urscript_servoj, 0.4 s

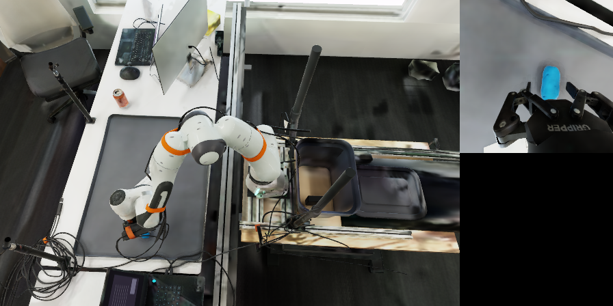R joints 8 36 17 -110 -2 145 90, -548 -283 17, 9 -15 -99, -91 -41 -2, 88. Camera -118 -581 1463, -3 46 -89, 100 6 0
servoj([0.1482, 0.6361, 0.2896, -1.9286, -0.0417, 2.5269, 1.5771])
rq_move(0)

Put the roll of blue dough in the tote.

servoj([0.1599, 0.6417, 0.2765, -1.9278, -0.0534, 2.5529, 1.5841])
rq_move(126)
